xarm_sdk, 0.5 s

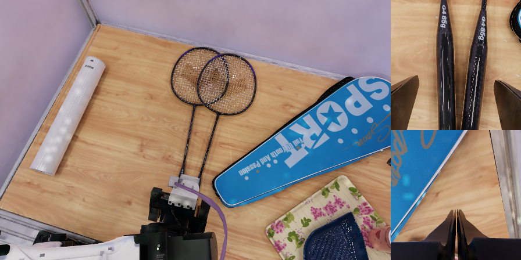R 473 -476 66, 36 -11 -93, -31 -95 0, 0. L 197 58 65, 74 6 -66, 6 -100 -3, 86. Camera 145 6 745, 36 10 -93, 28 -96 0
right.set_servo_cartesian([473.4, -476.3, 66.2, -179.7, -22.3, -17.9])
right.set_gripper_position(0)
left.set_servo_cartesian([197.2, 57.7, 64.8, -177.0, -48.3, 0.9])
left.set_gripper_position(837)

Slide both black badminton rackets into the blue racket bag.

right.set_servo_cartesian([479.4, -475.9, 39.3, -179.7, -23.6, -17.9])
left.set_servo_cartesian([197.8, 52.5, 29.9, -177.8, -49.2, 2.6])
left.set_gripper_position(844)
